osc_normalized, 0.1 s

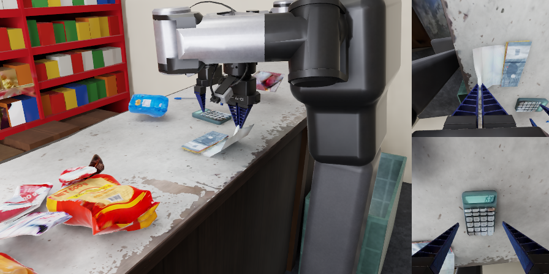R 458 -190 48, 0 0 -100, -15 -99 0, 103. L 241 28 87, 0 0 -100, 99 -11 0, 8. Camera -203 936 470, 48 -79 -39, -85 -52 1

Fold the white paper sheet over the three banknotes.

[0.000, 0.000, 0.000, 0.000, 0.000, 0.000, -1.00, 0.075, -0.004, 0.023, 0.000, 0.000, 0.000, 1.00]
